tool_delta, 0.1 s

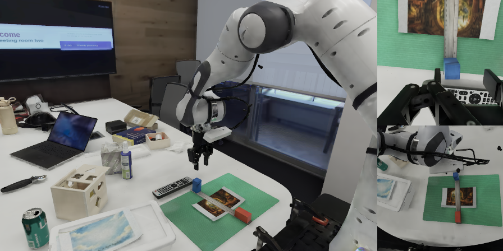R 68 513 908, 6 100 -5, -71 1 -71, 58. Camera 662, 1 34 94, 100 -2 0

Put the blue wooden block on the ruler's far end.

R498501499500500500501
